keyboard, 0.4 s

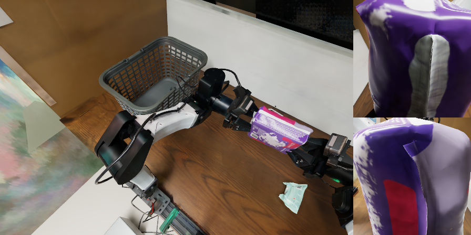R 289 405 199, -79 1 62, 59 -29 75, 29. L 234 406 247, 78 1 -62, -60 28 -75, 38. Camera 755, 0 83 56, 100 0 0

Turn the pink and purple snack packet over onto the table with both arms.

R> k35 j28 x12 L> s1 k36 j28 x21
